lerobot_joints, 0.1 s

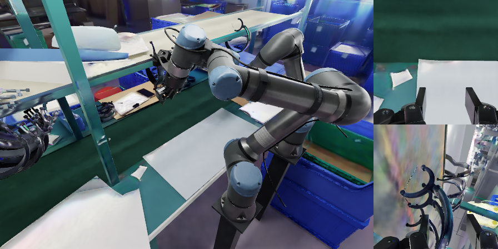R joints -86 -120 -116 78 131 87, 576 -165 381, 65 71 27, 38 0 -92, 41. L joints -45 -54 -111 -84 70 39, 380 309 421, 48 -2 -88, 0 -100 3, 42. Camera -170 732 842, 56 -55 -63, -70 -72 0
{"right_j1.pos": -85.8, "right_j2.pos": -120.5, "right_j3.pos": -116.1, "right_j4.pos": 77.6, "right_j5.pos": 131.2, "right_j6.pos": 87.1, "right_grip.pos": 47, "left_j1.pos": -45.5, "left_j2.pos": -54.4, "left_j3.pos": -110.8, "left_j4.pos": -84.1, "left_j5.pos": 69.6, "left_j6.pos": 39.4, "left_grip.pos": 48}

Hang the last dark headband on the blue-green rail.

{"done": true}
